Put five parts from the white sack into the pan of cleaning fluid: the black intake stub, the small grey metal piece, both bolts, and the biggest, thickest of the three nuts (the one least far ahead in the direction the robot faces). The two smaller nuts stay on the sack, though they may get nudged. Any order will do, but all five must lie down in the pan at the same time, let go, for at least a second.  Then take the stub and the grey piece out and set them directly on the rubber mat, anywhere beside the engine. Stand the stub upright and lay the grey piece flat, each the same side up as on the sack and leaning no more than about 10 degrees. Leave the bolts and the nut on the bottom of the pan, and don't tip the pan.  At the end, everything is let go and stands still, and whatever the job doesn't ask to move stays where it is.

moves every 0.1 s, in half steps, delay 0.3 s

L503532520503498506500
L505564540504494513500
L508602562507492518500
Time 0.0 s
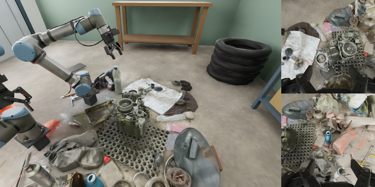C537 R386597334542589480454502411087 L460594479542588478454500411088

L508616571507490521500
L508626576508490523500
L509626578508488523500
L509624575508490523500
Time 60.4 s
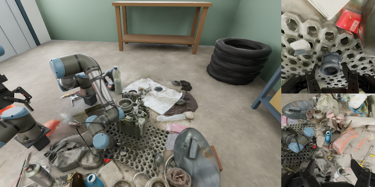C537 R386597334542589480454502411087 L451721383505589546400500510062

L500472500
L500444500
L501412499
L501400499
L501412499
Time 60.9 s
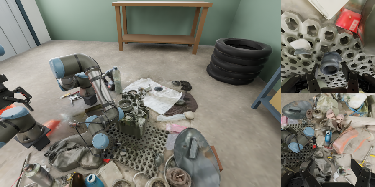C537 R386597334542589480454502411087 L451718383505588547400500510062

L501430499
L501464499
L501482499
hold
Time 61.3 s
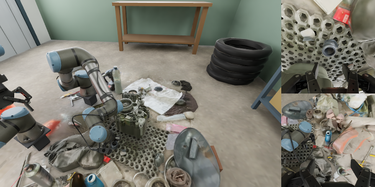C537 R386597334542589480454502411087 L451703383505588547400500510062

hold
hold
hold
hold
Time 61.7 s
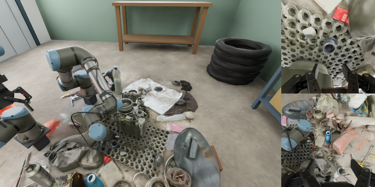C537 R386597334542589480454502411087 L451700383505588546400500510062

hold
hold
hold
hold
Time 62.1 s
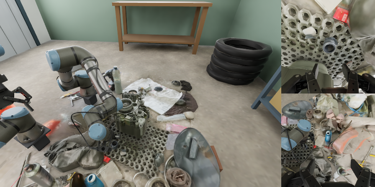C537 R386597334542589480454502411087 L451699383505588546400500510062

hold
hold
hold
hold
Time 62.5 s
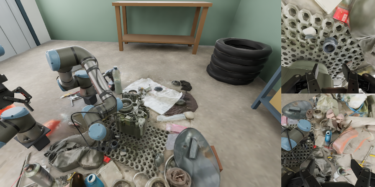C537 R386597334542589480454502411087 L451699383505588546400500510062

done
